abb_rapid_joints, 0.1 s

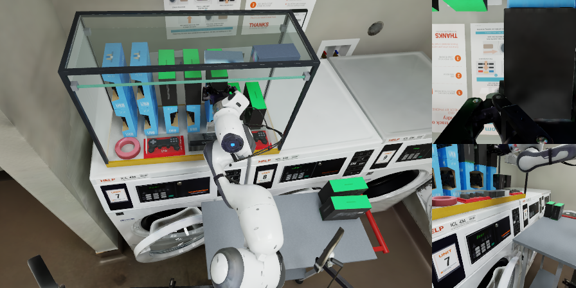R joints 108 -34 -105 -89 -61 176 27, 805 -108 306, 98 6 -19, -6 100 0, 60. Camera 4 -12 1028, 58 -8 -81, -5 -100 7
MoveAbsJ [108.4,-33.7,-104.8,-88.6,-60.6,176.0,27.0], vmax, fine, tool0;
g_MoveTo 59.7;

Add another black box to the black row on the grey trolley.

MoveAbsJ [107.8,-34.0,-103.8,-88.5,-60.2,175.6,26.1], vmax, fine, tool0;
g_MoveTo 19.8;
